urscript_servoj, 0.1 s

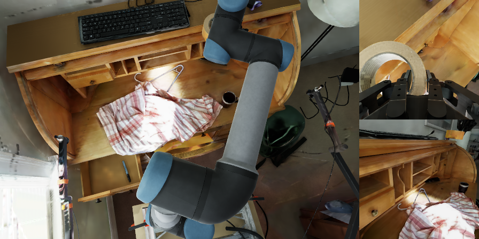R joints -214 -74 69 -112 -93 10, 653 -297 640, 34 -30 -89, -70 -72 -3, 24. Camera 153 36 1260, 32 -9 -94, -26 -96 0
servoj([-3.7377, -1.2978, 1.2084, -1.9551, -1.6257, 0.1710])
rq_move(184)

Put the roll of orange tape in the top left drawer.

servoj([-3.7310, -1.3542, 1.2837, -1.9786, -1.6150, 0.1650])
rq_move(255)
